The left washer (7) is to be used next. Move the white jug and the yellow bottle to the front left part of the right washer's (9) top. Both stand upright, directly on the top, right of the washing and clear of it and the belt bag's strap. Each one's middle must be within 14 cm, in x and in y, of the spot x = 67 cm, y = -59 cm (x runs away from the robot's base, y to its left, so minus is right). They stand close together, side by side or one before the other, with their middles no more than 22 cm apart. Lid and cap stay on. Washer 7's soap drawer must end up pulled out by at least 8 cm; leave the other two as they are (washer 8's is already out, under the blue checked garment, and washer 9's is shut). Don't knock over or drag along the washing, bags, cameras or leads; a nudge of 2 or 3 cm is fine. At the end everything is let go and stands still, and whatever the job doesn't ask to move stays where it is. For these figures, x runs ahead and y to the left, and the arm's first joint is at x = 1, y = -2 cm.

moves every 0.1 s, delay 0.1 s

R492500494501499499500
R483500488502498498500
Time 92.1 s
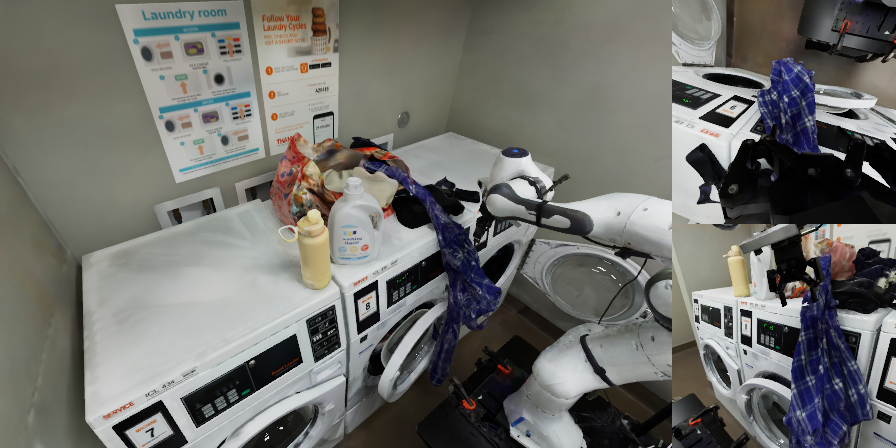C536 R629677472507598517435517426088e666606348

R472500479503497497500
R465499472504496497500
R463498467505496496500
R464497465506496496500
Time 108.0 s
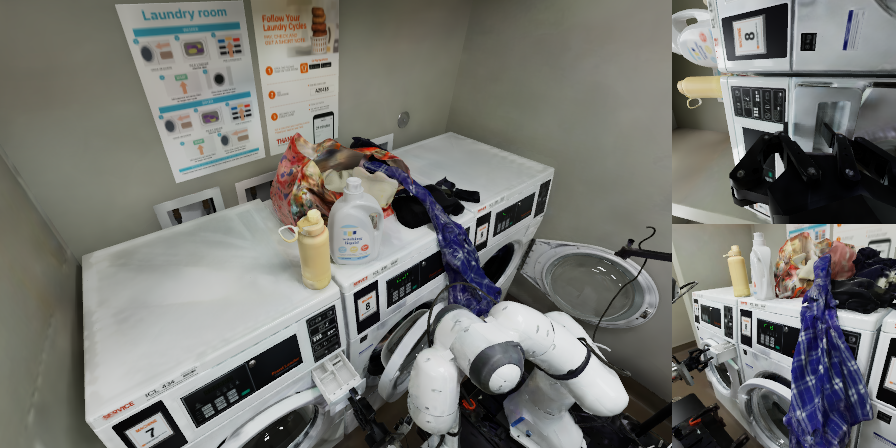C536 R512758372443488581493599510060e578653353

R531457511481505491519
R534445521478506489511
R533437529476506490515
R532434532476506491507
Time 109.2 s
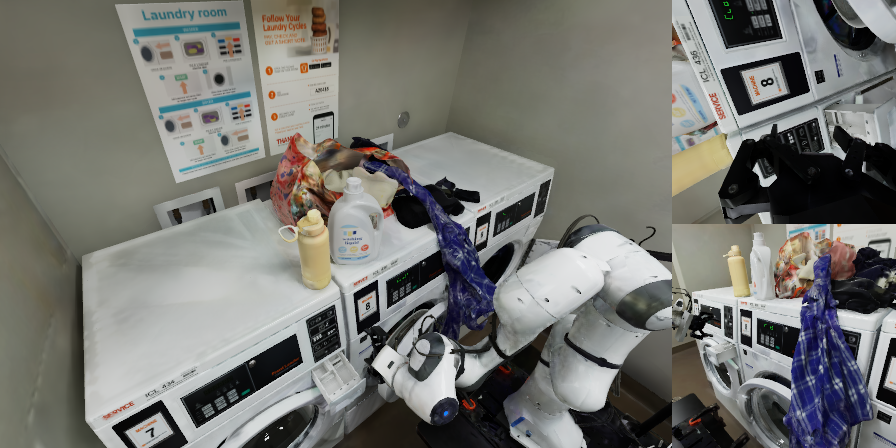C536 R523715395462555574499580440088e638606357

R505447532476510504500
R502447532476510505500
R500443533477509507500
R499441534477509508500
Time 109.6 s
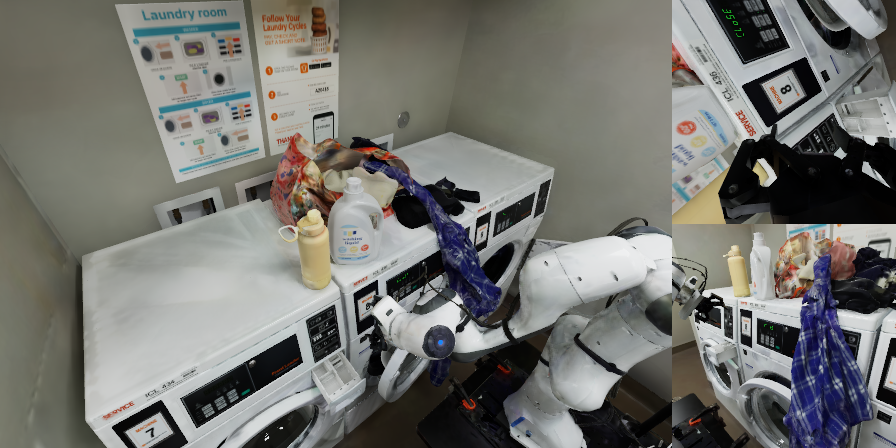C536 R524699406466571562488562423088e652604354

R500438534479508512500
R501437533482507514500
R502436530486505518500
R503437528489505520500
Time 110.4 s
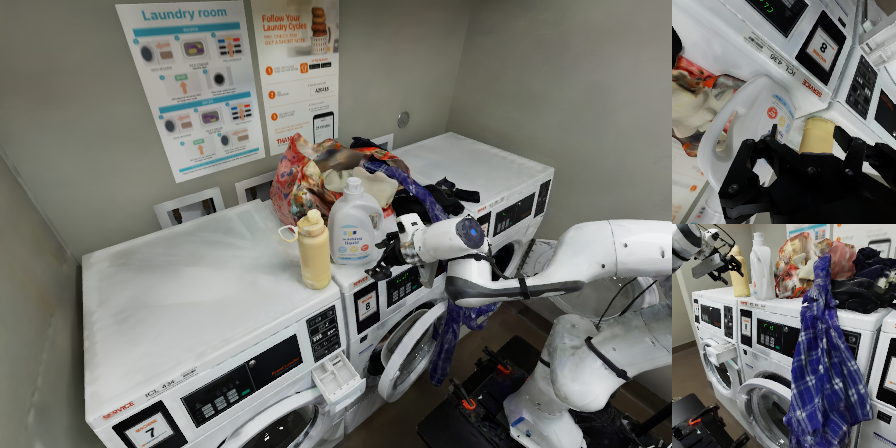C536 R525658427443565550460531413088e668606352

R508449522498504524500
R509450523498505525500
R509450524498506525500
R508450525498506525500
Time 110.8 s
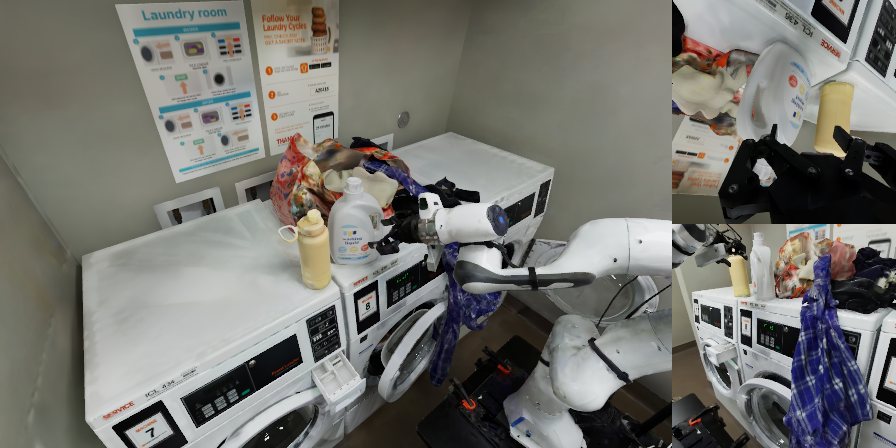C536 R527639435428547552451520415088e673607350

R507453524497506524500
R506456524497505523500
R504464521497505519500
R502470519497504516500
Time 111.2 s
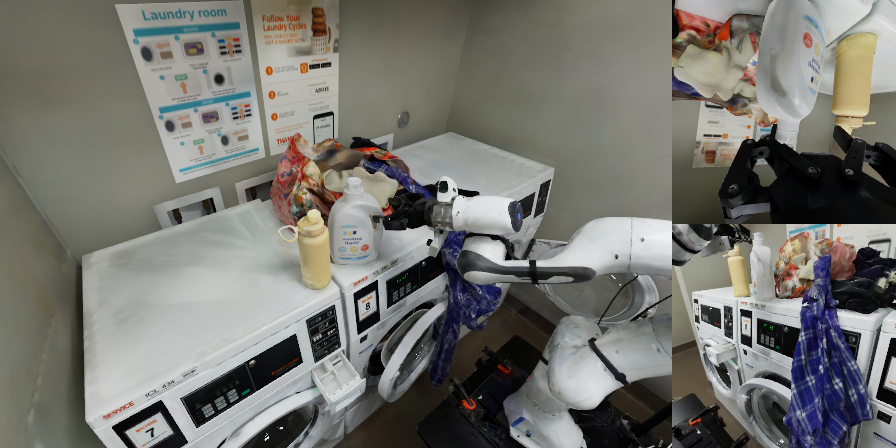C536 R531623441421528555445507417088e673608348

R498484514497503510500
R494495509497502505500
R492502506496502502500
R491505505496502501500
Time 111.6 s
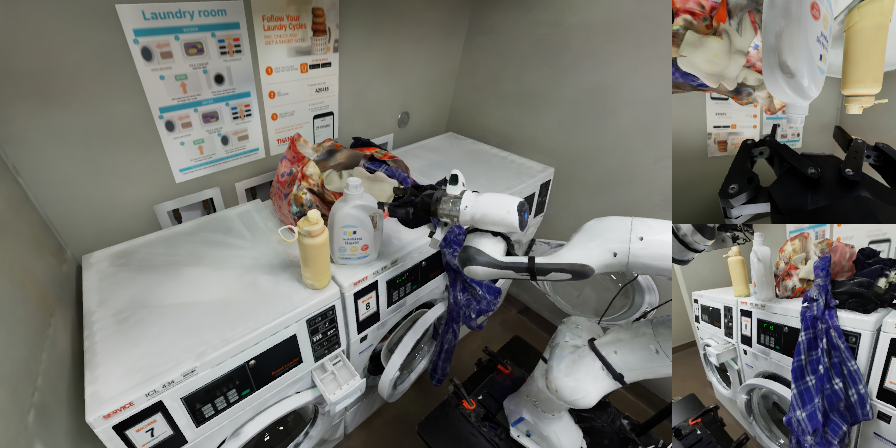C536 R532617443420521556443503418088e672608347

R491506506496501500500
R491506506497501500500
R492505506497501499500
R493503505
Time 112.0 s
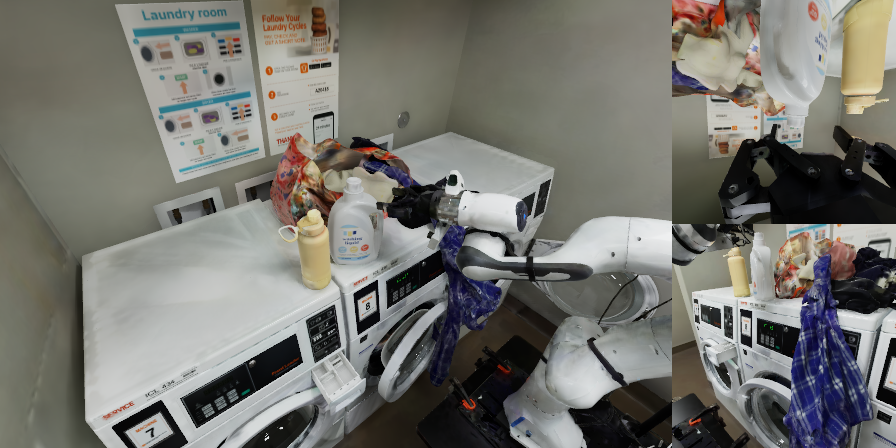C536 R531619444420522556443500418088e671607348

R495500503
R498499502
hold
hold
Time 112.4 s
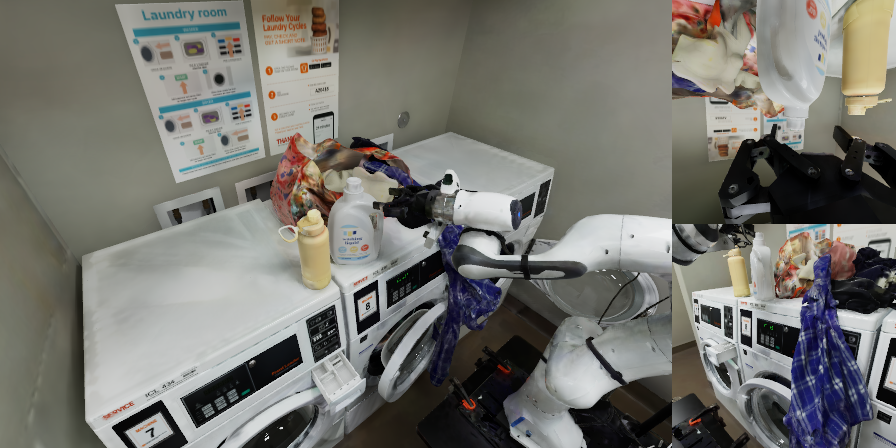C536 R529619445420522556443500418088e669607349

R502500499
R502501499
R502501498
R502500499
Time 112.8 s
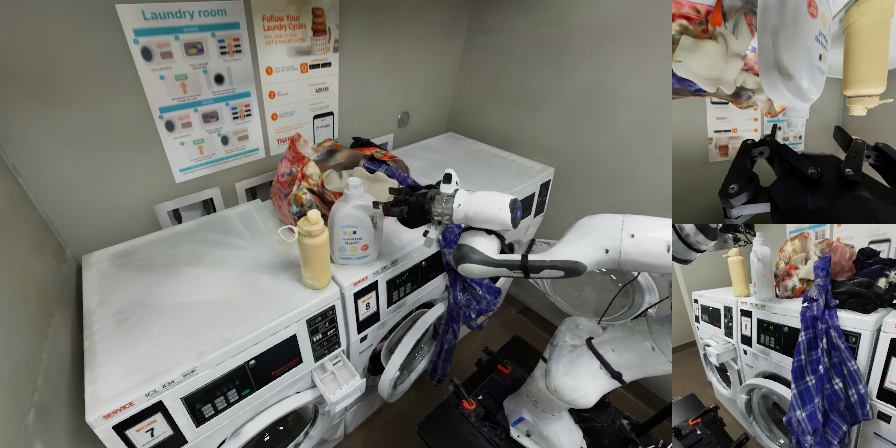C536 R529619445420523556442500418088e669607349

R502500498
R502500499
R502500499
R502500499
R502501499
R502501499
R501502499
R501502499
R501502499
R501502499
hold
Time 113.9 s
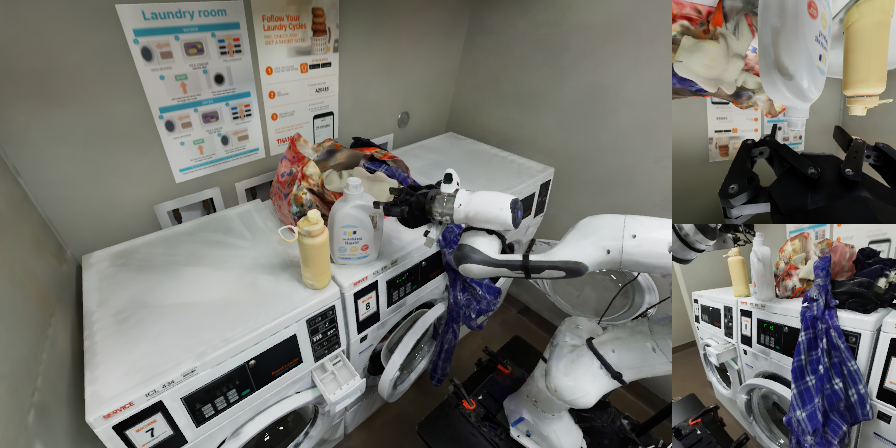C536 R530619445421523556442500418088e670607348

hold
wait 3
R493501506
R486504512
R475507521
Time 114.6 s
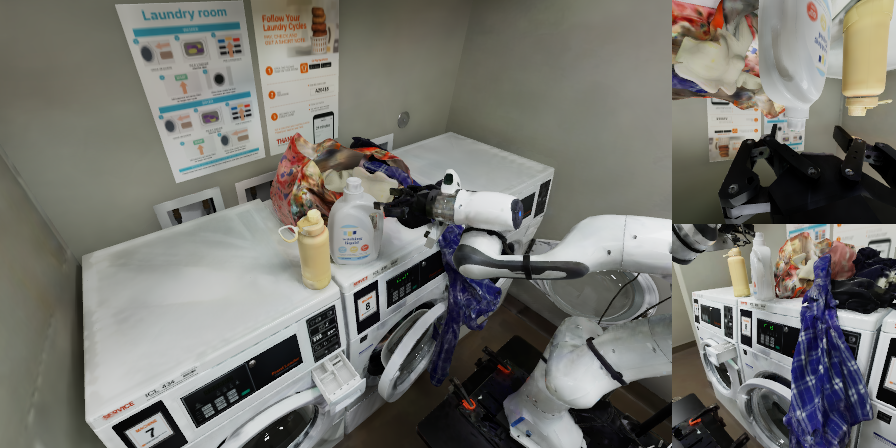C536 R530619445421523556442500418088e668607349

R464509529
R457507534
R462504529
R464502527
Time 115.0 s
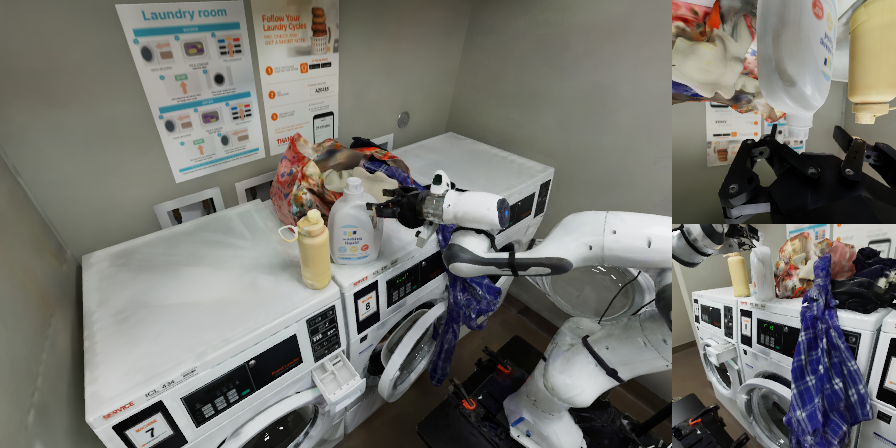C536 R523623450421525556442500419088e662605352

R468500524
R471499522
R475498518
R477498517
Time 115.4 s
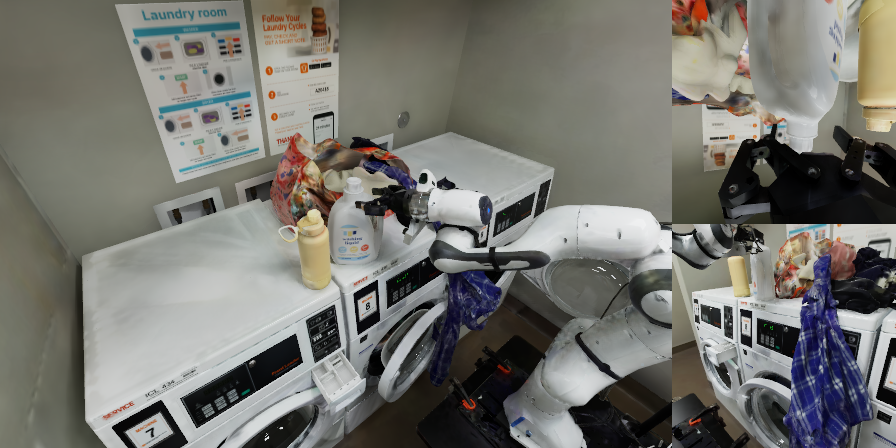C536 R517625455421525556442500419088e654604357

R480498515
R481498514
R482498514
R483498513502500502500
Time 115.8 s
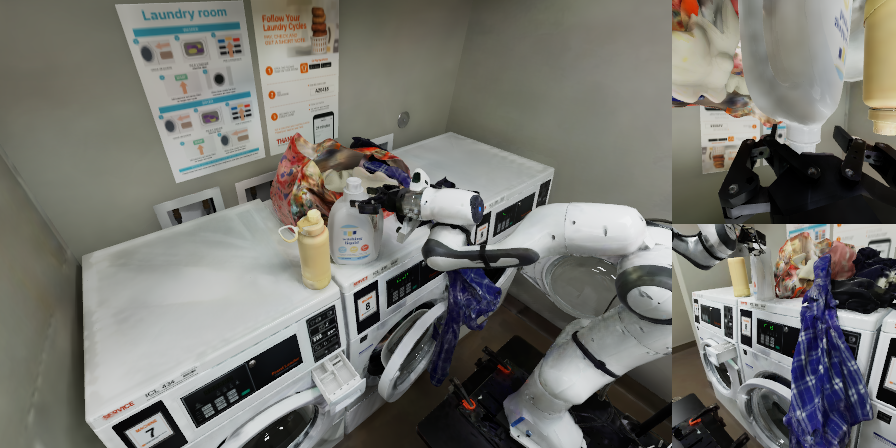C536 R514626457421525556442499419088e650604359

R485497512502500502500
R486497511502499502500
R488497511502499501500
R489497511503499501500
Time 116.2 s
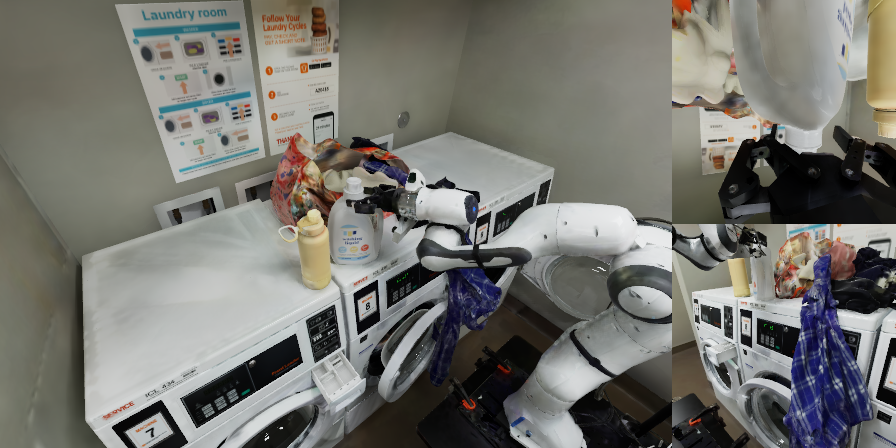C536 R512626458422525557441499419088e647604360

R490497510503499501500
R491497508
R492496507
R493496507502499502460
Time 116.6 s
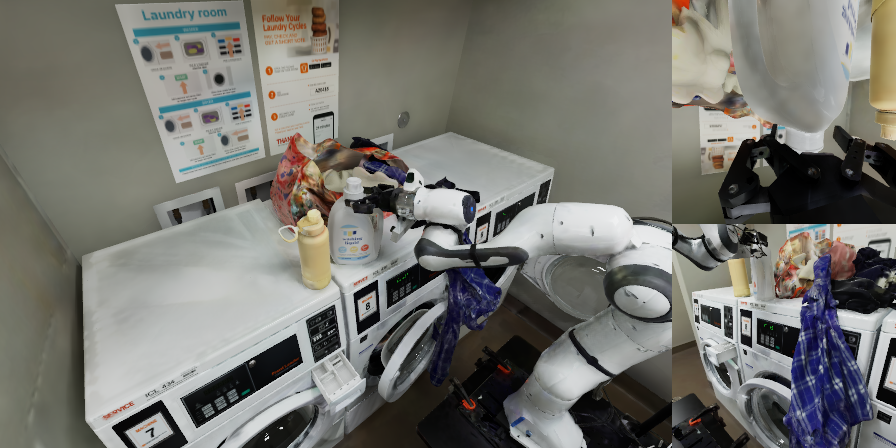C536 R511626459422524557441500419088e646604360

R493495507502499502460
R493497507501499501460
R495498505501499501460
R497499503500499500460
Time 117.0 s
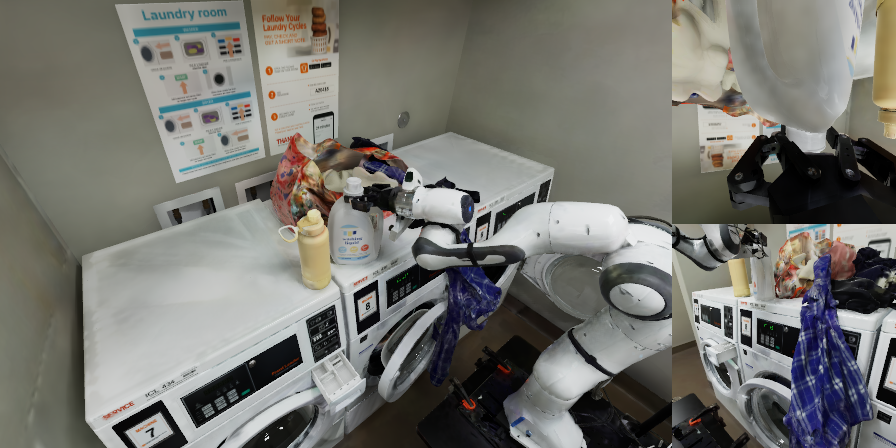C536 R509625460421523557442500419060e645604362

R499499501500499500460
R500499499500500500460
R500499498500500500460
R500499498
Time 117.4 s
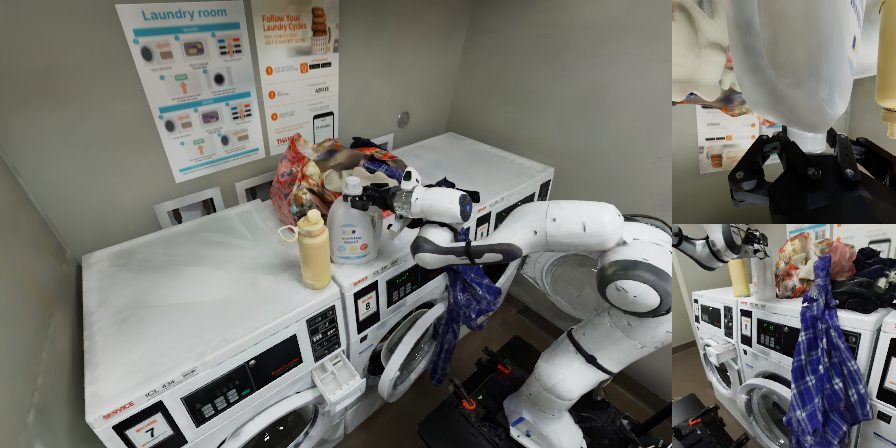C536 R509625461421522557442500419060e645604363

hold
hold
hold
hold
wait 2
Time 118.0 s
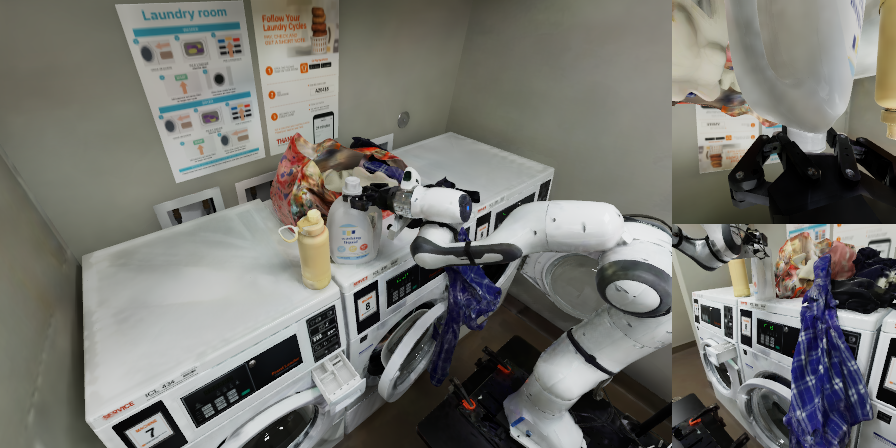C536 R509625461421522557442500419060e644604363

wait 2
R502499500
R502499500
R502499500
R502499500
R502499500
R502499500
R502489499
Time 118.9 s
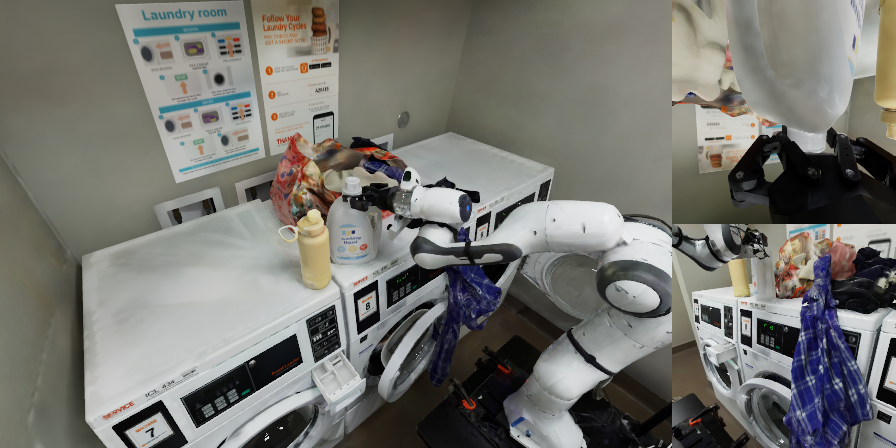C536 R509625461421522557442500419060e645604363

R502479499
R503460499
R504441499
R514429501501503501490
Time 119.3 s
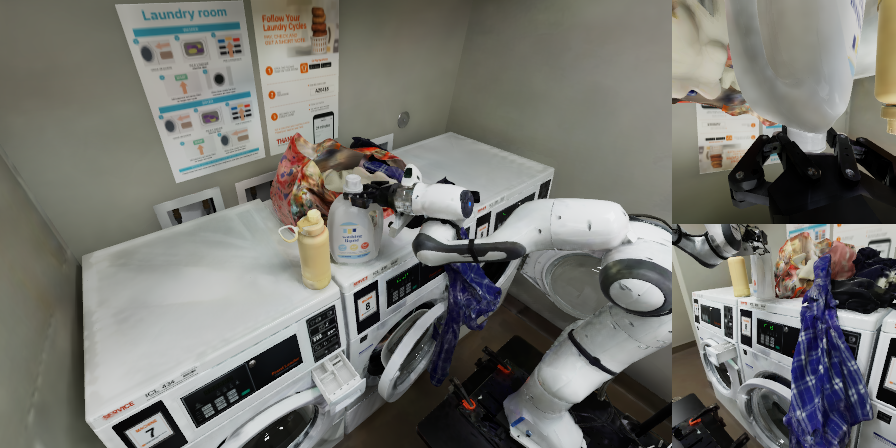C536 R510620461421524557442499419060e648604363

R523424502502504501490
R534436504502506500490
R542448506502508499490
R544462507501508499490
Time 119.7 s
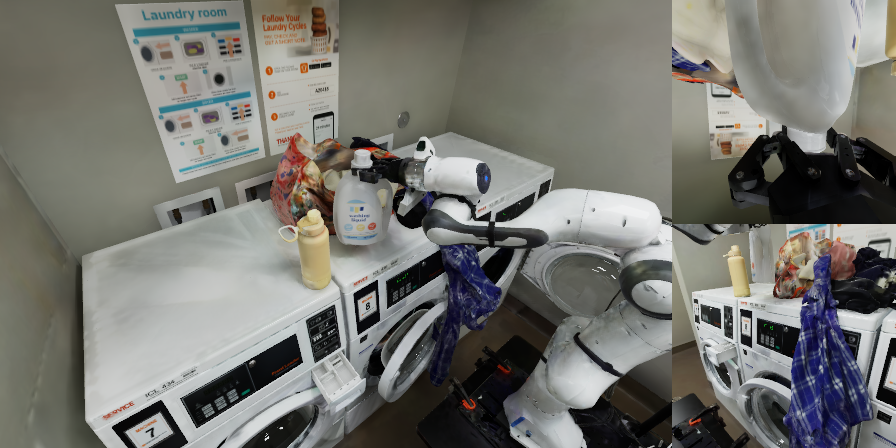C536 R519600462425522562436498423060e655604360

R544470507501508499490
R543474507501508499490
R533481505501506499490
R533483504501507499490
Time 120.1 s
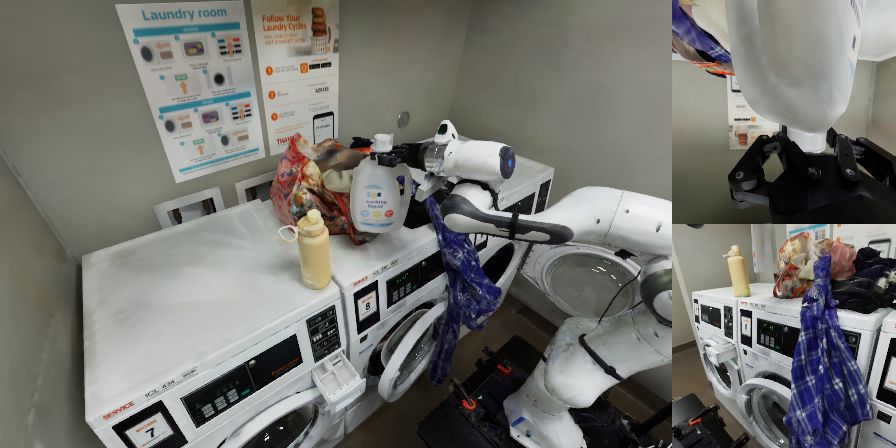C536 R532592466430523568430499429060e661605355

R535483504501507499490
R539481505501508499490
R532484503501506499490
R534483503502507499490
